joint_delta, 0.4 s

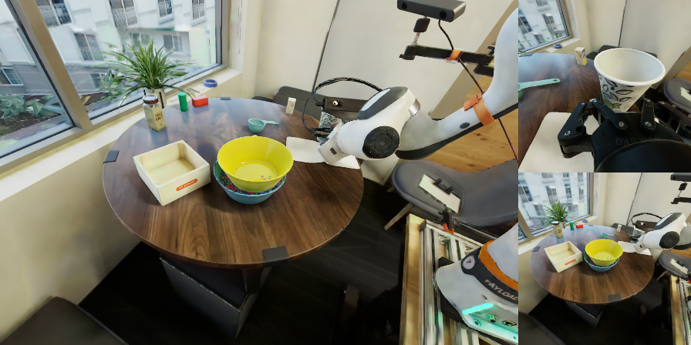R joints -15 0 7 -144 -104 134 -41, 521 -207 31, 44 -77 -46, -87 -50 1, 73. Camera 416 512 413, 33 -67 -66, -85 -51 10

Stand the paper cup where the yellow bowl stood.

R498481504495514503481501
